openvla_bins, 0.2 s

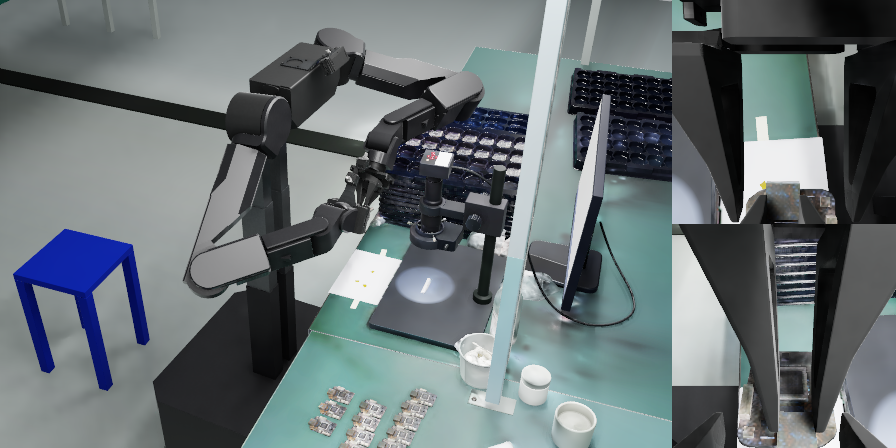R 54 -25 1946, 38 -8 92, 90 25 -36, 49. L 66 -44 1946, -30 95 -8, -90 -25 36, 13. Base. Camera 1295, 0 -83 -56

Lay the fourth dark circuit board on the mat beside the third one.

128 128 130 128 128 128 128 128 128 128 128 128 128 0 128 128 128
